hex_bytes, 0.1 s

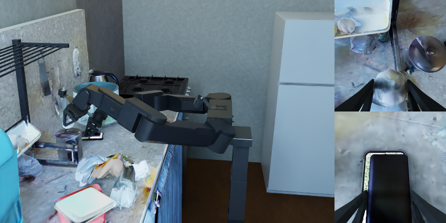R -420 794 1858, -62 78 -6, -10 0 99, 64. L -411 591 1497, -58 79 17, 28 0 96, 50. Base. Camera 822, 0 34 94, 100 0 0

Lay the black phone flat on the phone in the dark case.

800800800800800800284800800800800800800EE4800800800
